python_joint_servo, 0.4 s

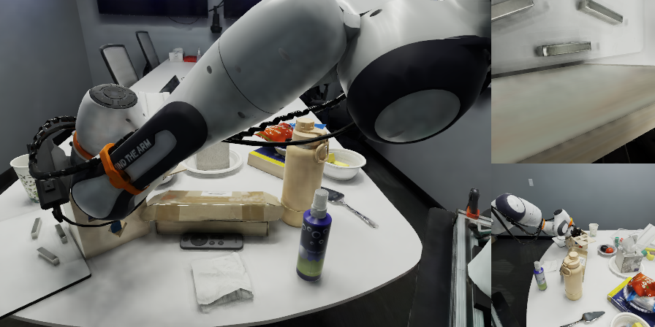R joints 46 69 -32 -70 30 163 122, 807 316 59, 57 2 -82, 79 -31 53, 0. Camera 189 568 450, 50 -75 -44, -82 -57 3
arm.servo_j([0.809, 1.210, -0.566, -1.226, 0.526, 2.843, 2.130])
arm.gripper.move(0.000)

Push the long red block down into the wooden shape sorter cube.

arm.servo_j([0.814, 1.219, -0.573, -1.225, 0.542, 2.857, 2.135])
